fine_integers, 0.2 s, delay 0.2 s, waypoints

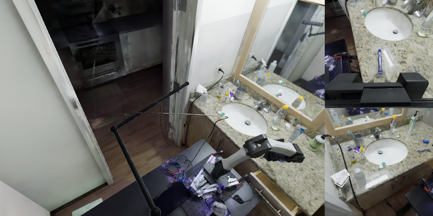R 346 -128 52, 27 64 -72, 92 -39 0, 34. Camera -613 -234 1185, 39 58 -72, 83 -56 0
34614,-12810,5187,-21493,-14246,-8662,3399

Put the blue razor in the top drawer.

35481,-12898,4479,-21347,-14233,-8681,3504
